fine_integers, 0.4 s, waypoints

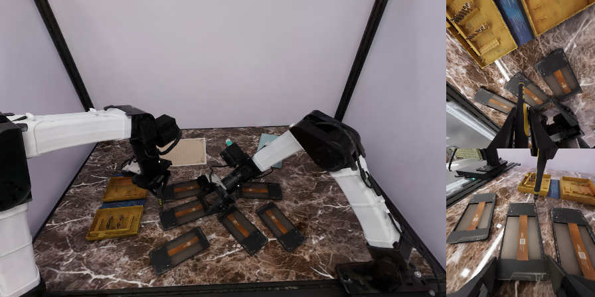R 277 24 15, -28 82 -49, 95 33 0, 73. L 263 152 110, -4 -3 -100, 88 -47 -2, 15. Camera -183 1 622, 77 -7 -63, -10 -99 -1
27703,2412,1544,-12637,-17700,-7354,7317,26336,15183,11038,26842,16204,-733,1501

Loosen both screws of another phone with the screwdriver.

27695,2412,1551,-12639,-17699,-7352,6177,24407,15495,14571,27864,13096,696,0
